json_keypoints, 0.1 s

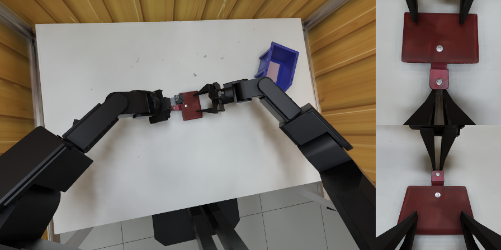R 426 13 31, -4 85 -53, 100 6 2, 60. L 417 123 20, 2 -54 -84, -100 -7 2, 10. Camera 320 148 612, 4 -15 -99, -12 -98 14
{"right": {"points": [431.0, -88.4, 94.0, 386.1, 10.9, 29.9, 465.5, 15.8, 31.4]}, "left": {"points": [414.3, 187.4, 120.8, 402.4, 121.9, 19.9, 431.9, 124.0, 19.4]}}

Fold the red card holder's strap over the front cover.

{"right": {"points": [427.3, -89.5, 84.9, 380.9, 8.0, 19.0, 461.1, 13.0, 19.0]}, "left": {"points": [413.7, 180.7, 132.7, 402.8, 109.7, 35.4, 432.1, 111.5, 35.3]}}
